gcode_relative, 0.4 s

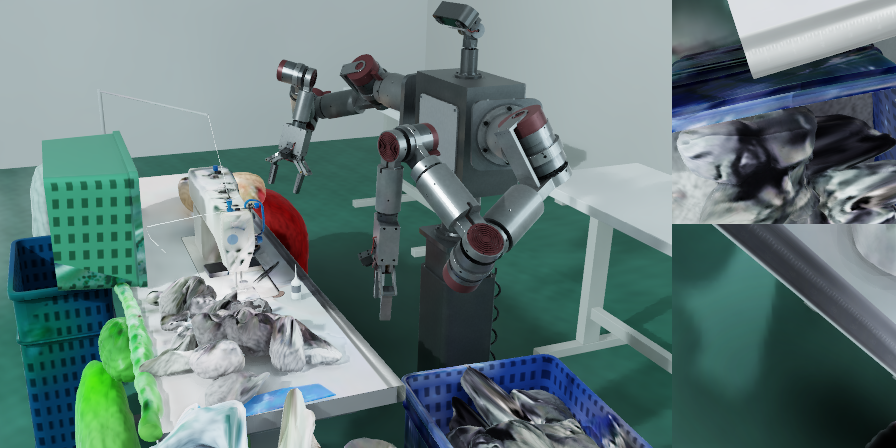R 306 -468 160, 27 0 -96, 63 -76 17, 82. L 355 414 167, 3 -4 -100, -26 -96 3, 83. Camera 939 1739 883, -32 -88 -34, -94 34 0

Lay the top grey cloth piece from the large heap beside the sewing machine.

T1 G91 G1 X0.3 Y0.1 Z0.4 A0.1 B-0.1 C0.0 S81.6
T2 G91 G1 X73.7 Y-90.6 Z3.3 A-3.1 B-6.8 C-23.5 S82.6
